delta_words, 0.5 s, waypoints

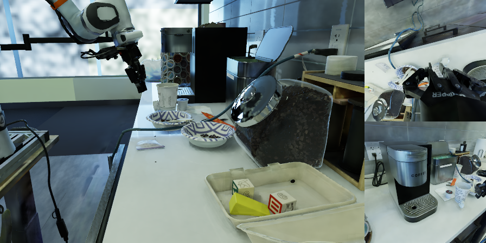R -155 182 984, 28 96 -8, 20 3 98, 32. Camera 286, 0 30 95, 100 1 0

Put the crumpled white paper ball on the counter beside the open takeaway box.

R right 14 down 15 away 76 tipnear 3 cw 28 tipright 8 open 32
